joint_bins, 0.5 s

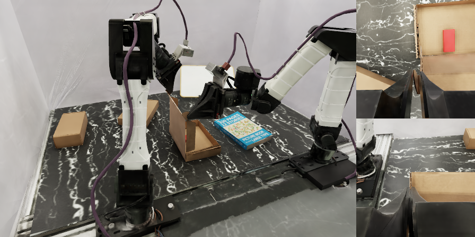R joints 54 93 33 65 -35 6, 170 95 188, 3 100 5, 100 -2 -5, 0. L joints -21 116 116 -77 36 71, 366 87 195, -5 -60 -80, -99 10 -2, 7. Camera -352 336 506, 80 -31 -51, -36 -93 0

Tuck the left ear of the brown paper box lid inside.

128 128 128 128 128 128 116 128 128 128 128 128 128 19
